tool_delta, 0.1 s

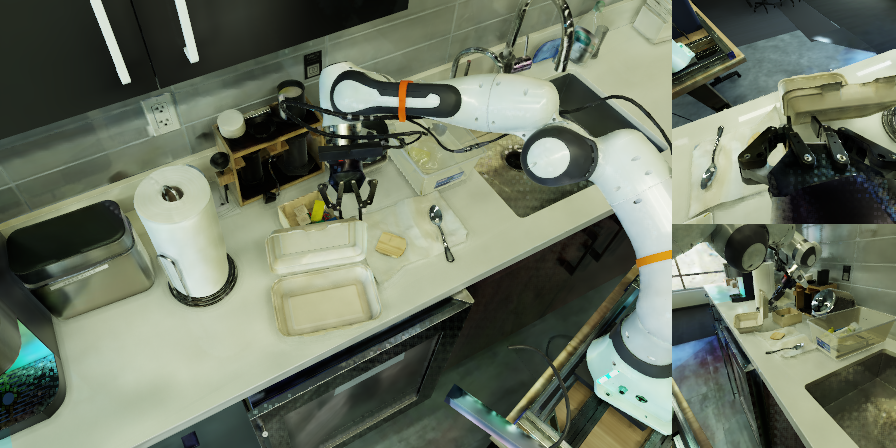R 38 1015 744, 10 70 -70, -99 6 -9, 41. Camera 1164, 0 81 59, 100 0 0

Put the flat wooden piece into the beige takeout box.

R494499497500500501499
